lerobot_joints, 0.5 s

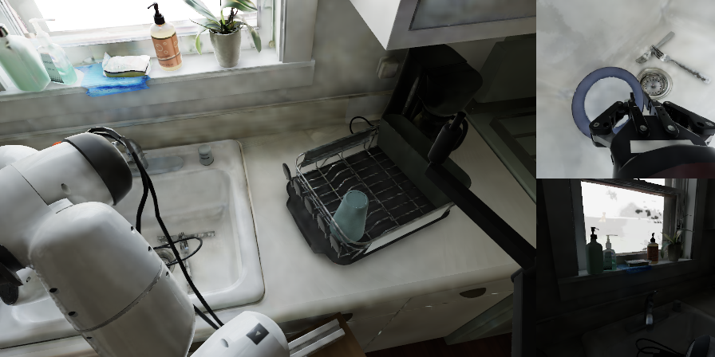R joints 22 40 7 -123 -84 140 -15, 498 175 -108, 40 -43 -81, -83 -54 -13, 26. Camera -81 -51 835, 57 -25 -78, -40 -92 0
{"j1.pos": 21.7, "j2.pos": 39.7, "j3.pos": 6.8, "j4.pos": -123.1, "j5.pos": -84.0, "j6.pos": 140.0, "j7.pos": -15.4, "grip.pos": 29}

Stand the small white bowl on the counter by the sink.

{"j1.pos": 10.9, "j2.pos": 41.6, "j3.pos": 15.3, "j4.pos": -114.7, "j5.pos": -56.7, "j6.pos": 136.5, "j7.pos": -56.3, "grip.pos": 29}
